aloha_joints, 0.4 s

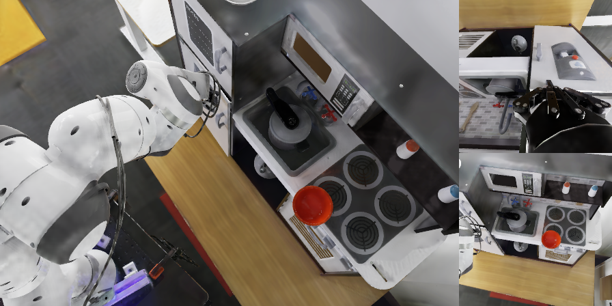R joints -22 18 27 -129 -82 164 90, 615 78 62, 54 -13 -83, 22 98 -1, 0. Camera 269 -296 1056, 23 21 -95, 67 -74 0
[-0.380, 0.309, 0.464, -2.248, -1.438, 2.858, 1.577, 0.00]

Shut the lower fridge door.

[-0.374, 0.361, 0.460, -2.195, -1.449, 2.857, 1.562, 0.01]
